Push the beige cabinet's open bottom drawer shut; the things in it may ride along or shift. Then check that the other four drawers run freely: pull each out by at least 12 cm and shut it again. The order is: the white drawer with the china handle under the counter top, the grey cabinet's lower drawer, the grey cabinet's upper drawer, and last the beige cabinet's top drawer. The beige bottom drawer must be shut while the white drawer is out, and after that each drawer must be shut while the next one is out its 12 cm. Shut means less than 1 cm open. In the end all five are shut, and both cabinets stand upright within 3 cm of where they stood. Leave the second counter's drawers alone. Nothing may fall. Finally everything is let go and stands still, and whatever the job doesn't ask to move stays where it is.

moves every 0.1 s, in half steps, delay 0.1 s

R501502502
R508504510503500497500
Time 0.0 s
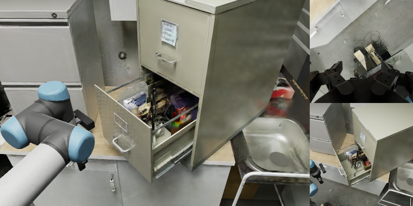C537 R430667388501600499574499433085

R517510523506500491500
R527516533510498486500
R533522543513498483500
R537524548516498479500
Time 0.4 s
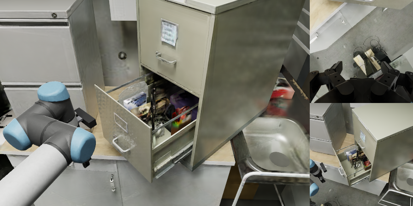C537 R434668394508599505574497433085

R540524553520500476500
R542524556521500474500
R541522558523502475500
R540518555523502473500
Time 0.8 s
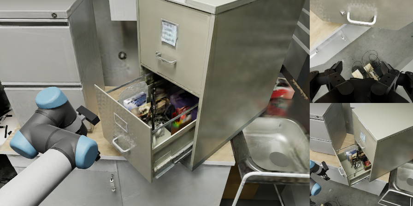C537 R442672405524595519574495432085

R536512552525502473500
R534508546527504474500
R529504540527504476500
R525502533527506476500
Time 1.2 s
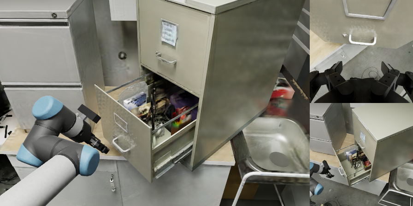C537 R449672414540585535571495430085

R518498525524504477500
R516498518523506481500
R512496511522506485500
R509496506520506486500
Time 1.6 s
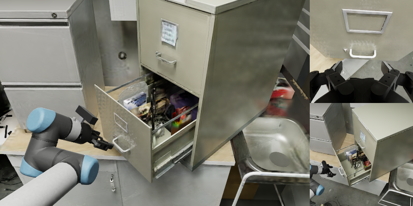C537 R452670419552572546568498427085

R506496501515504489500
R504500499510502492500
R500504498505502495500
R499506498
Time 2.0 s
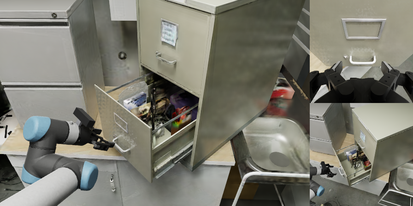C537 R453669420557564551566500425085

R499506498
R499506498
R499506498
R499506498
R500504498
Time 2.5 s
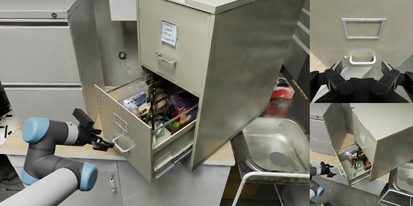C537 R453669419558564551566500425085

hold
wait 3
R511502505500500500460
R520502509500500500460
R522500512500500500460
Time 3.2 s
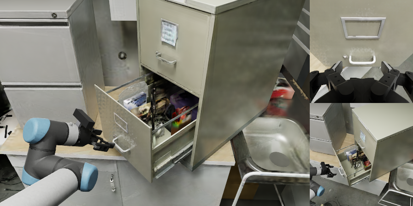C537 R455670420558564550566500425063

R521498516500498500460
R524496520502498500460
R527496523502500500460
R523496522502500500469
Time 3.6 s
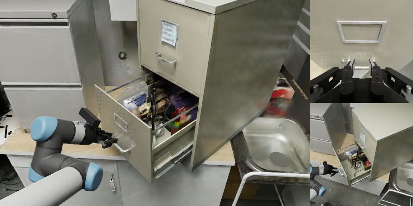C537 R458670423557565551567500425017

R520496519500500500483
R520494519500500498495
R516494516
R515494514
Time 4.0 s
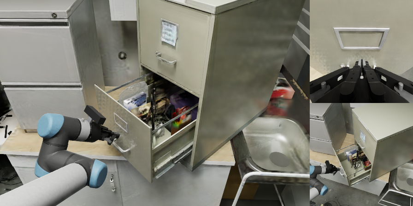C537 R462670426557564551566499425001

R512496511
R512494511
R512496511
R512494511
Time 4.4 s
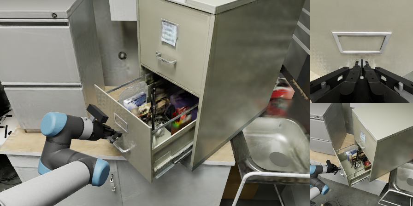C537 R464670428557564551566499425001

R514494512
R514494512
R519494515
R520494517
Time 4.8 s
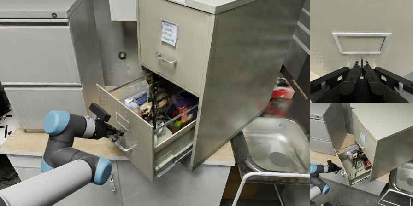C537 R465670429557565551567499425001

R525494523
R527494523
R529494526
R529494526
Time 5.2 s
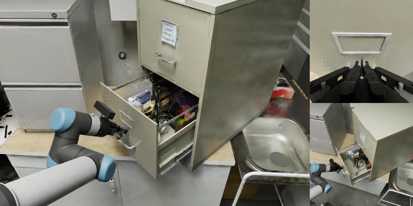C537 R469670433557565551567499425001

R529494526
R529494526
R525494523
R525494523
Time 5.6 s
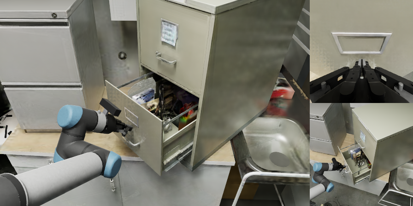C537 R474670437557565550566499425001

R527494523
R529494526
R529494526
R529494526
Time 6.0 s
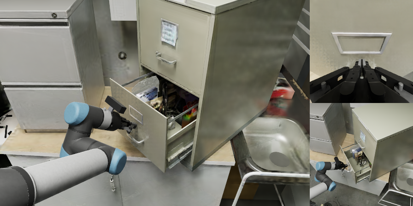C537 R478670440557565550566499425001

R529494526
R527494523
R525494523
R527496523
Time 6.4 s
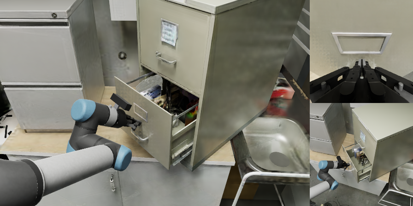C537 R483670445557565550566499425001

R529496526
R529494526
R529494524
R527496523
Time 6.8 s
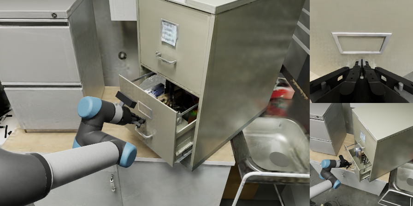C537 R487670448557565550566499425001

R527496523
R527494523
R527494523
R529494524
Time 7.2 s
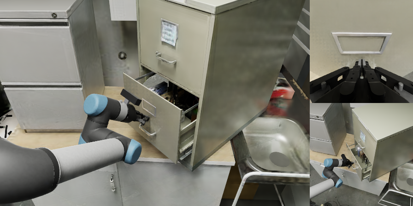C537 R492670452557565550566499425001

R529494526
R529494526
R529494524
R527496523
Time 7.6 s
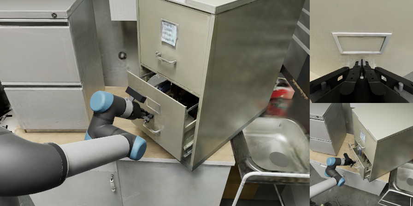C537 R496670456557565550566499425001

R527496523
R527494523
R529494524
R529496524
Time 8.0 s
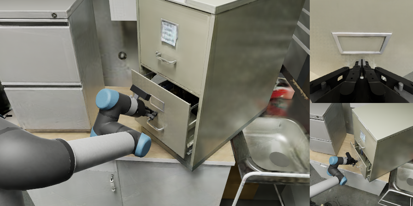C537 R500670460557565550566499425001

R529496524
R529494524
R527496523
R526496521
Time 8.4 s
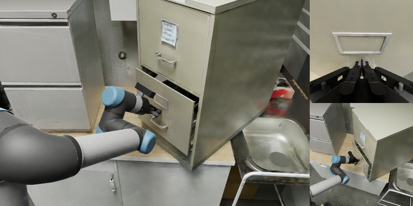C537 R505670464557565551566499425001

R524496520
R520494517
R517494515
R512496509
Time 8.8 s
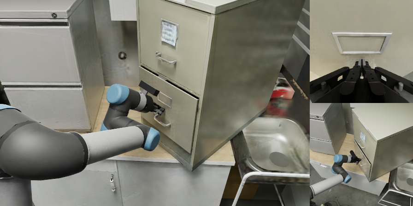C537 R507670466557565550566499425001

R512496509
R511494507
R509496506
R507496504
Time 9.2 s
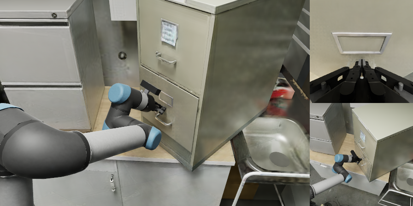C537 R508670467557565551567500425001

R507494504
R505496503
R505496503
R492482492504502501499
R477470478505504503499
R458454463514514512499
R450448454520522517499
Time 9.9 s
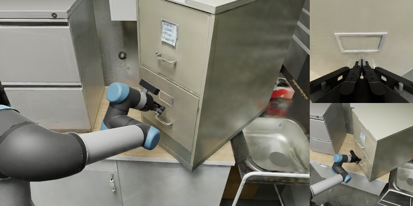C537 R505666464557565551564503423001

R444442451526528521499
R442442451526528521499
R442442451526528521499
R440442450526528521499
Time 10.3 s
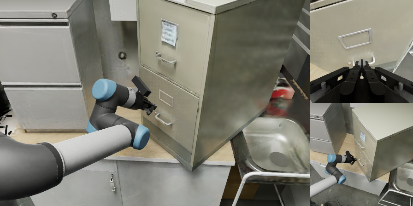C537 R495657455557565551548524415001

R449450456522524518499
R456458462519520515499
R476476480510510509499
R488486491503504503499
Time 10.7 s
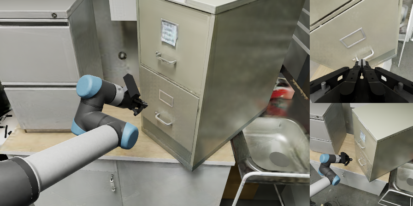C537 R487649448557564551533538414001

R498496500
R500496500
R500494502
R500494502
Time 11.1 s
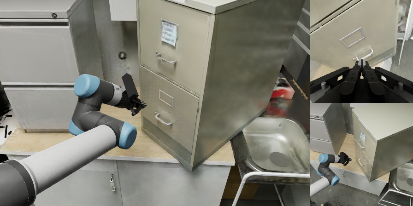C537 R487650448557565550533538414001

R500496500
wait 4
R495504505
R481518518503500503499
R458542537504502507499
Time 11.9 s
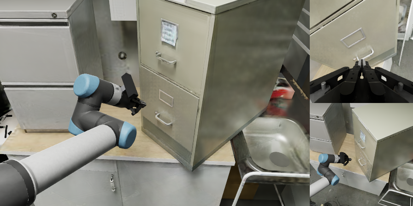C537 R485651450557564551533539414001

R433568555507504512499
R407590567507506514499
R380608575509508515499
R355626575510508517499
